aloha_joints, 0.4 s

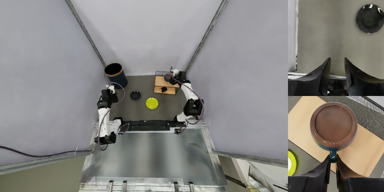R joints -2 88 75 -25 -22 -18, 433 -267 222, 73 36 -58, 44 -90 0, 12. L joints 6 47 61 -60 1 1, 209 330 247, 70 6 -71, 9 -100 -1, 32. Camera -171 8 962, 49 4 -87, 0 -100 -4
[0.107, 0.815, 1.072, -1.043, 0.014, 0.025, 0.37, -0.038, 1.539, 1.304, -0.432, -0.390, -0.309, 0.14]

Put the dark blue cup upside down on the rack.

[0.108, 0.815, 1.072, -1.043, 0.014, 0.025, 0.36, -0.033, 1.506, 1.184, -0.324, -0.393, -0.298, 0.00]
